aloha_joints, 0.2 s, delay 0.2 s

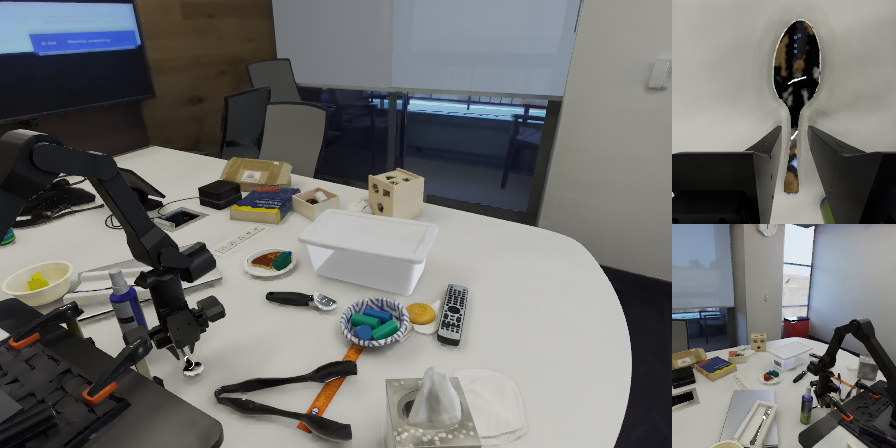R joints -3 137 64 -17 0 108, 344 -19 21, 1 0 -100, -93 37 -1, 24. Camera -40 -629 620, 77 46 -44, 50 -87 -4
[-0.057, 2.390, 1.116, -0.289, 0.002, 1.891, 0.28]

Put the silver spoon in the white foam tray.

[-0.056, 2.424, 1.126, -0.268, 0.001, 1.892, 0.00]
